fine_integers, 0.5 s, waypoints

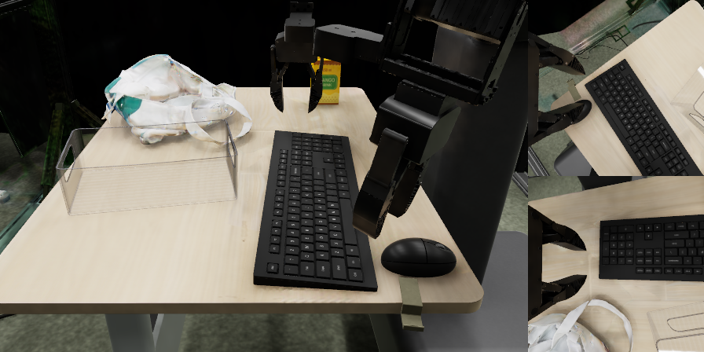R 303 -52 55, 0 0 -100, 100 -8 0, 49. L 238 405 87, 16 -6 -98, -63 -77 -5, 58. Camera 370 847 378, 0 -88 -47, -100 0 0
30258,-5159,5469,-23112,-21254,41,4869,23818,40470,8683,29419,-10524,2718,5755

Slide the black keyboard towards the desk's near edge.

30282,-5163,5471,-23124,-21235,26,4969,27813,42125,8296,26996,-15947,1685,5066
